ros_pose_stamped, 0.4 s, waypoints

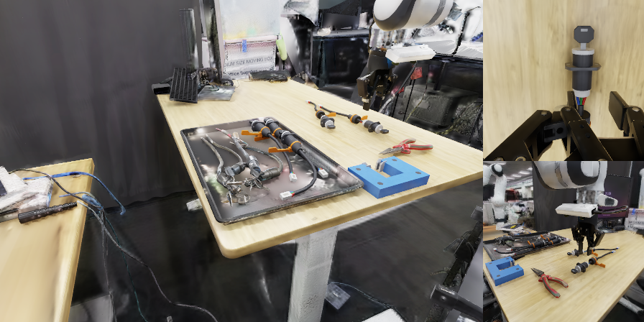R 551 -315 81, 0 0 -100, 34 94 0, 40. Camera 206 534 346, 66 -58 -48, -67 -74 -3
pose: {position: {x: 0.5507, y: -0.3154, z: 0.0809}, orientation: {x: 0.174, y: 0.985, z: -0.001, w: 0.003}}
gripper: {position: 0.0400}

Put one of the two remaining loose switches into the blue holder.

pose: {position: {x: 0.5540, y: -0.3201, z: 0.0654}, orientation: {x: 0.165, y: 0.986, z: 0.001, w: 0.002}}
